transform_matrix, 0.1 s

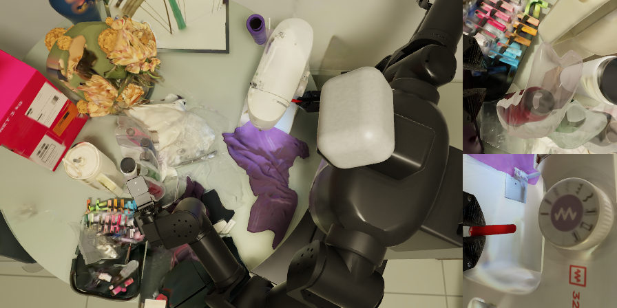R 208 -277 128, 82 14 -56, 16 -99 -1, 9. L 499 254 109, 41 -16 -90, -62 -77 -14, 19. Camera 192 287 1258, 12 -26 -96, -90 -43 0
right matrix: 0.555 0.161 0.816 0.208 0.086 -0.987 0.136 -0.277 0.827 -0.005 -0.561 0.128; gripper: 0.009
left matrix: 0.669 -0.622 0.407 0.499 -0.617 -0.770 -0.162 0.254 0.414 -0.142 -0.899 0.109; gripper: 0.019

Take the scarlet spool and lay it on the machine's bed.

right matrix: 0.561 0.159 0.812 0.216 0.086 -0.987 0.134 -0.277 0.823 -0.006 -0.568 0.128; gripper: 0.000
left matrix: 0.687 -0.610 0.395 0.498 -0.601 -0.783 -0.164 0.255 0.409 -0.125 -0.904 0.103
